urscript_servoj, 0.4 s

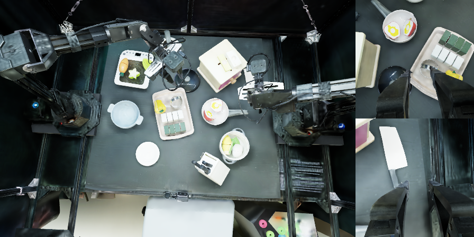R joints -2 -9 45 -33 80 96, 118 -296 119, 53 -38 -76, -2 -90 43, 26. L joints 29 5 12 -40 61 87, 101 41 192, -39 -50 -77, -75 66 -5, 25. Camera -202 23 888, 23 1 -97, 4 -100 0
servoj([-0.0340, -0.1589, 0.7853, -0.5715, 1.4009, 1.6789]) # right
rq_move(152) # right
servoj([0.5013, 0.0866, 0.2139, -0.7052, 1.0687, 1.5135]) # left
rq_move(158) # left

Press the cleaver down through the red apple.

servoj([0.0091, -0.2504, 0.7832, -0.5472, 1.4895, 1.6482]) # right
rq_move(149) # right
rq_move(154) # left
